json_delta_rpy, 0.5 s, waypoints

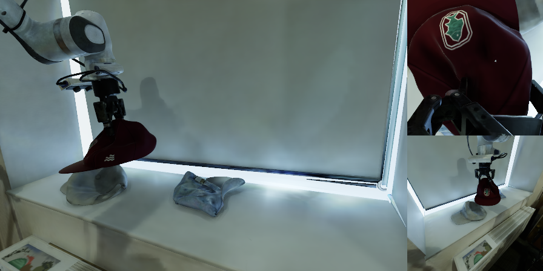R 642 32 219, 2 -7 -100, 98 21 1, 73. Camera 55 -437 338, 94 28 -21, 27 -96 -6

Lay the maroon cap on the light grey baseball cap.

{"arm": {"position": {"x": 53.6, "y": 171.9, "z": -43.4}, "rotation": {"roll": -6.8, "pitch": 3.2, "yaw": 3.8}, "grip": 0.38}}
